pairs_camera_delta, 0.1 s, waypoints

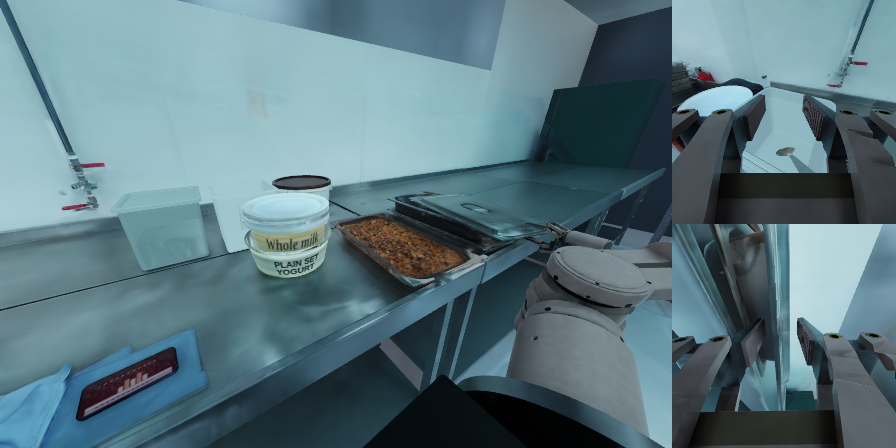R 658 25 776, -27 -32 91, -2 -94 -34, 37. L -893 -48 268, -76 5 65, 60 -31 73, 44. Base. Head -34 22. Camera 450, -1 -93 -38

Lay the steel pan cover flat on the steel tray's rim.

R: position x=-3 y=-4 z=+10 rotation rx=+0.6 ry=+0.1 rz=+0.1 grip=+1 | L: position x=+0 y=+0 z=+0 rotation rx=-0.8 ry=+0.1 rz=-0.5 grip=+1 | base forward=+0 left=+0 turn_left=+0.0 | head pan=+0.3 tilt=+0.0
